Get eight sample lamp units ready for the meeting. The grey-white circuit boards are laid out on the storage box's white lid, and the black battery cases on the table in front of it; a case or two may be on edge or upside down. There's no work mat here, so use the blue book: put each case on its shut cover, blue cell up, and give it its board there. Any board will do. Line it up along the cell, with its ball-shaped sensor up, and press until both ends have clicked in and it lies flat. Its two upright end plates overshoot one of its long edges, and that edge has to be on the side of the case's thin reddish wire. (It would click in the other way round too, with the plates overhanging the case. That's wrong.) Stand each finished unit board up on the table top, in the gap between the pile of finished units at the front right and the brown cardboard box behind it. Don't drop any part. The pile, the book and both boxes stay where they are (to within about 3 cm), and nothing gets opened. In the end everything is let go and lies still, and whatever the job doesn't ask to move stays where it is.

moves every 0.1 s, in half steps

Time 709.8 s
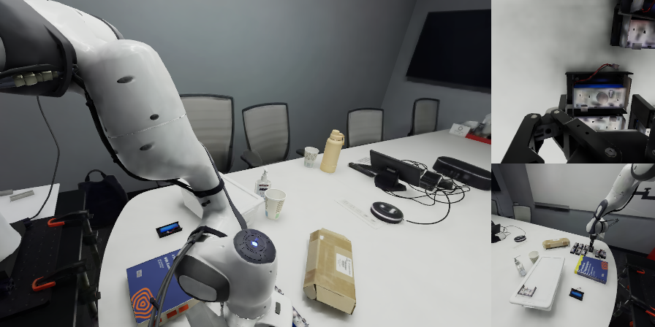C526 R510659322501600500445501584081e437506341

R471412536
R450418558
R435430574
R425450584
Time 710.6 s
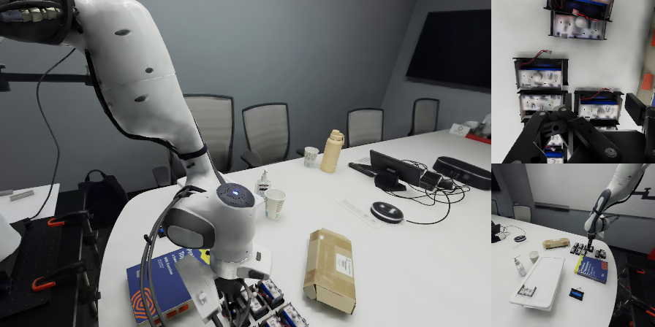C526 R499649343500600500442500582068e431492351

R430480581497506501500
R432480582498506499500
R432480582500506500500
R433480580
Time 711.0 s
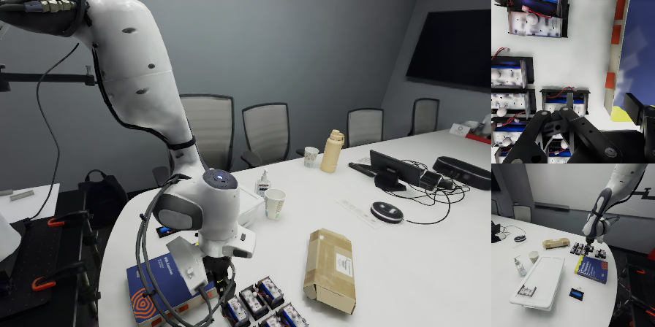C526 R492649356500600500442500582066e429489357

R434480578499506502500
R436480580499506502500
R437480581
R437480581
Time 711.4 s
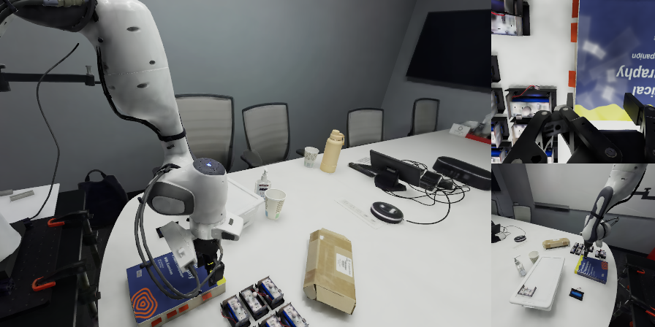C526 R484649368500600500442500582066e426487364

R437480581
R436480580
R437480581
R439482579
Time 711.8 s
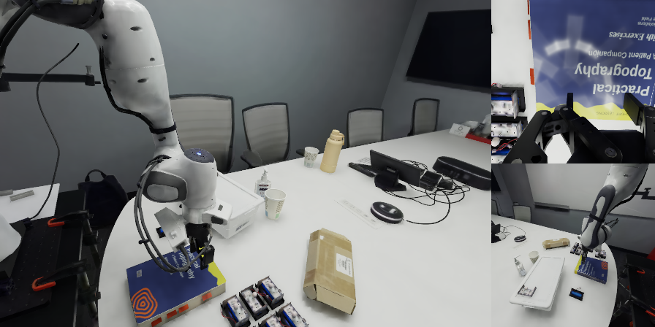C526 R476648381499600500442500582066e423486371

R439482579
R440482577
R440482577
R440482577
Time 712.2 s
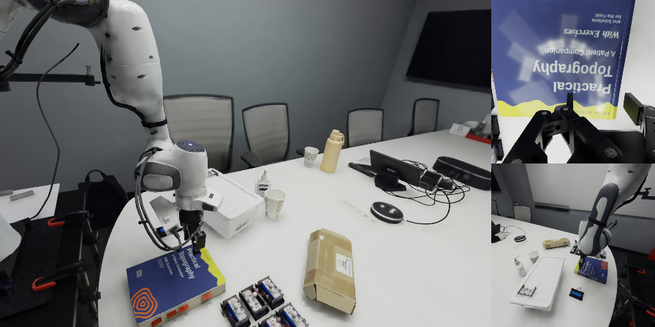C526 R470648391499600500442500582066e420485377

R441482579
R441482579
R441482579498504499500
R441482579
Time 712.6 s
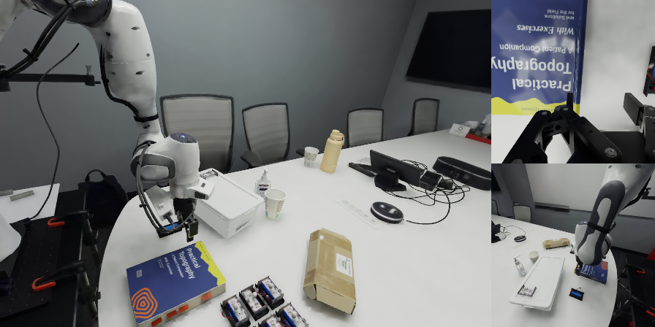C526 R461648406499600500442500581066e414484385

R442484577
R444486575
R446486572498506499500
R449492567498506499500
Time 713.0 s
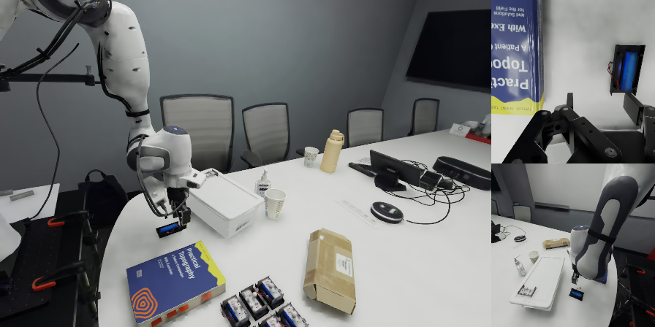C526 R452648419499600500442499581066e409484392

R457494560498506499500
R467498548498506499500
R478508536497506498500
R487516525497506498500
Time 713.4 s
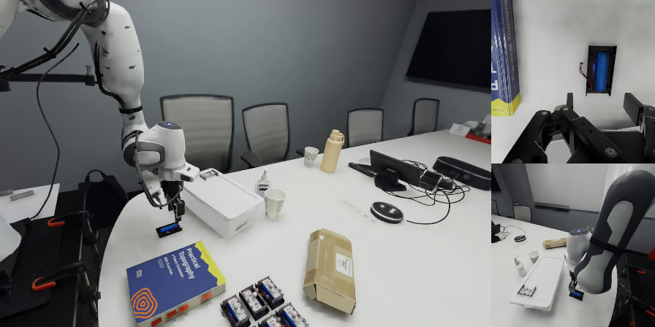C526 R446648427499600501442499581066e405484396

R493522517497506498500
R498526513497506498500
R499526512497506498500
R499524512
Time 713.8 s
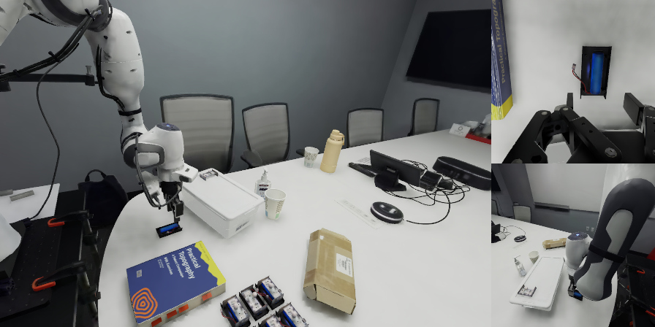C526 R445650429500600500442500581066e405486398

R500524510
R502524508
R504522505
R502518504
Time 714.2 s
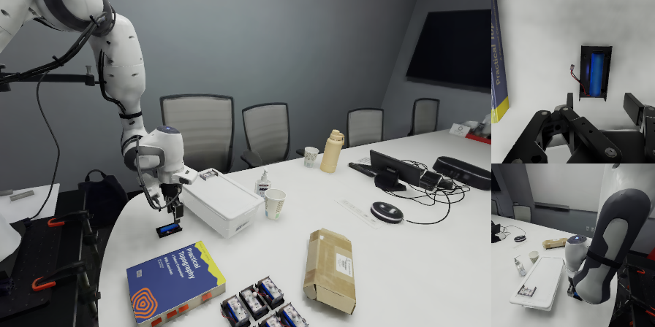C526 R445653429500600500442500581066e405488400

R502512504
R501508506
R501504506
R501504506
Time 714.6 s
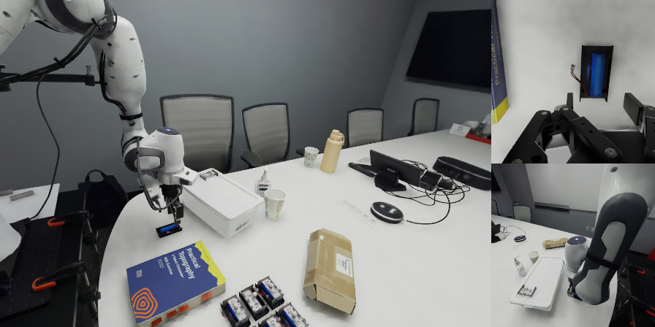C526 R445654429500600500442500581066e406489400

R499504504
R501504503
hold
hold
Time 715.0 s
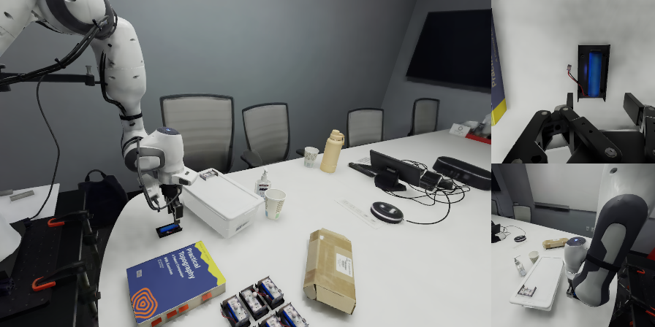C526 R445654430500600500444500583066e405490401

R502500497
R502500497
hold
hold
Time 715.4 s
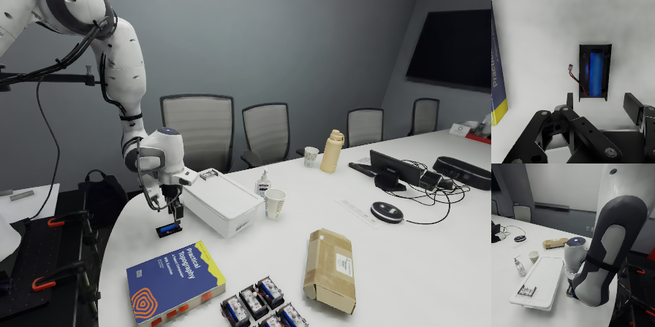C526 R445654430501600499444501583066e405490401

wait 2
R501518503
R504532505
R504534505
R504540505
R504538505
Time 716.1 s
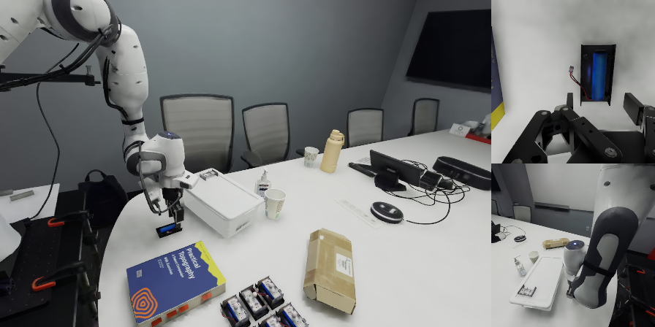C526 R445658430500600498444502583066e406493402

R501536506
R501532506
R500522507
R499520509
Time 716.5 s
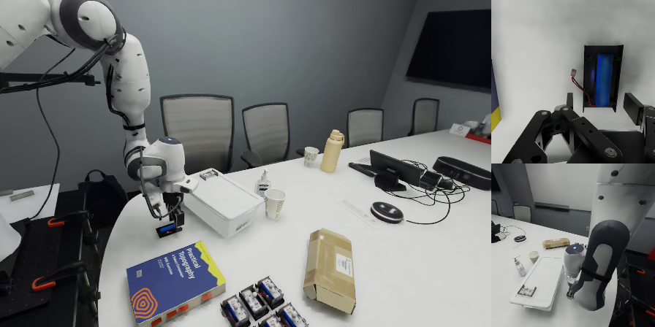C526 R446662429501600498444503583066e408497404

R499518509
R499518509
R497512508
R495506507
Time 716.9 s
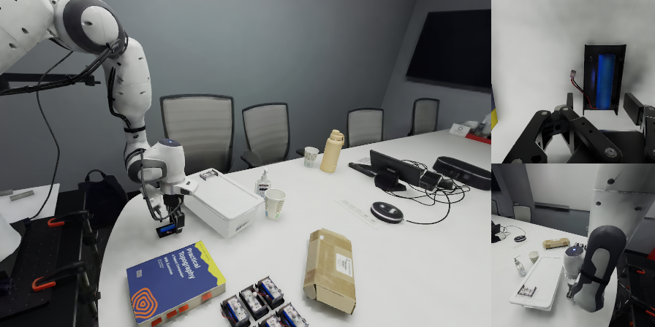C526 R446664429501600497443503582066e408499405

R495502504
R493498503
R493498503
R493498503
R493498503
R493498503
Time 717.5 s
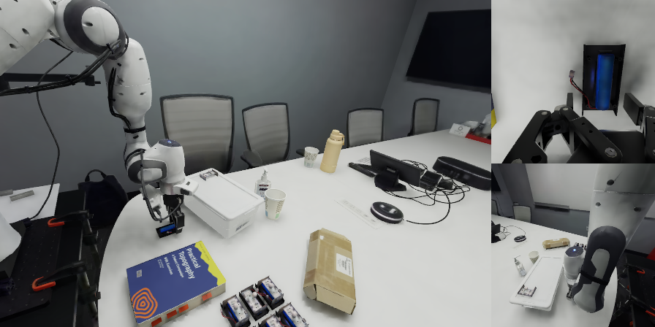C526 R446665430501600498444502583066e408499405

R493498500
R494498498
R495498497
R497496498
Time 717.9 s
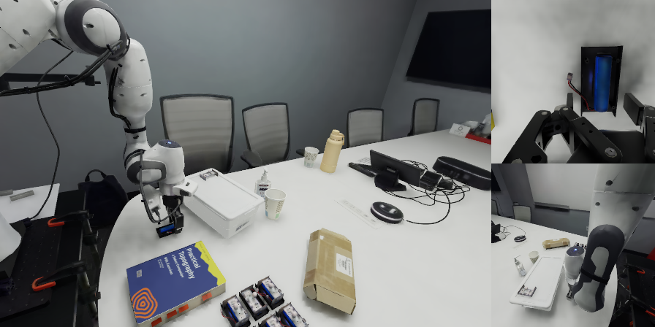C526 R445665430500600499445501583066e410499404

R498496499
hold
R500496500
R501496498
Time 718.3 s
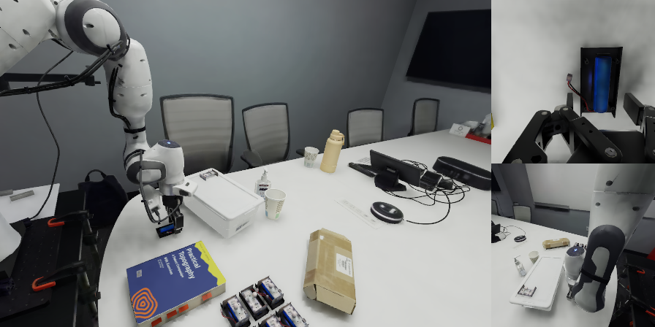C526 R445665430500600499444501583066e410499404

R501496498
R501496498
R501496498
R501496498500498500460
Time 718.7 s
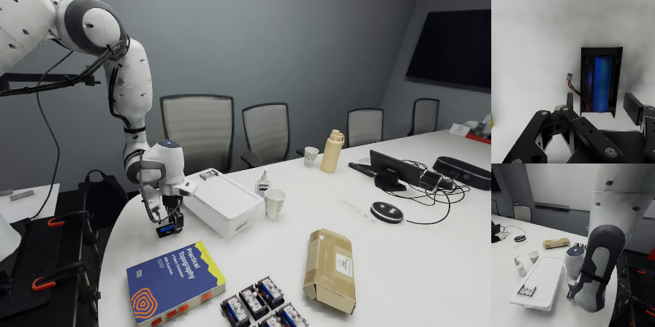C526 R445665430500600499444501583065e410499404

R501496498500498500460
R501496498500500500460
R501498498500500500460
R501498498500500500460
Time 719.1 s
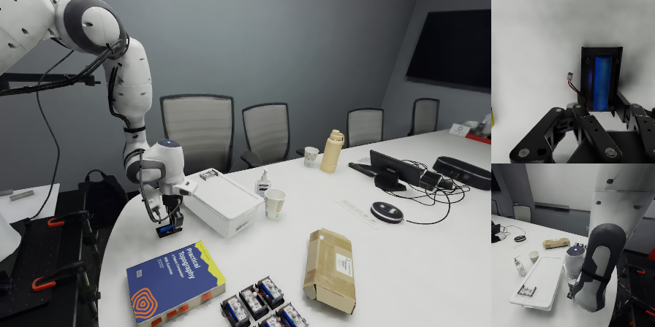C526 R445664430500600499443501582043e410499403

R500500500500500500460
R501478498500500500460
R501456498500500500460
R509436487500496500490
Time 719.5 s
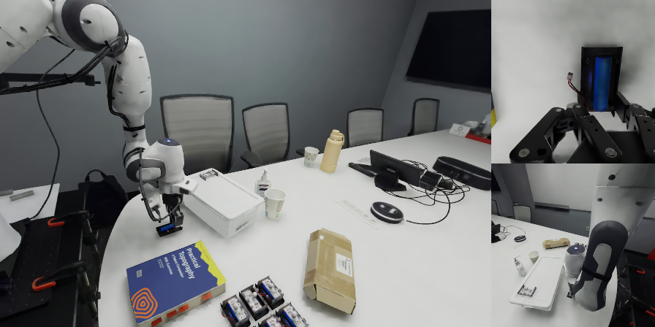C526 R446662430501600500443501582043e409497402

R514422473499492502490
R520426453498486503490
R526434438498482503490
R531448427498478503490
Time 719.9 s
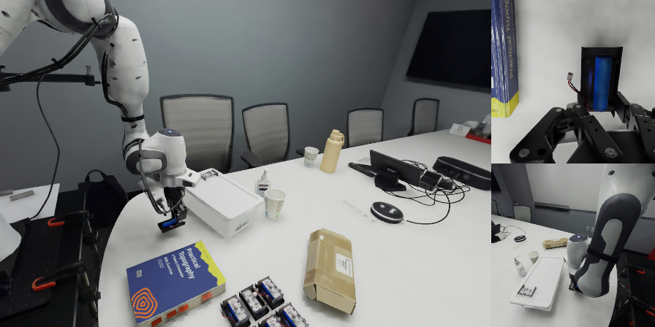C526 R450652424502600500437501578043e409489397

R535462420498476503490
R537474421499476504490
R539482422499474504490
R538486427499474504490
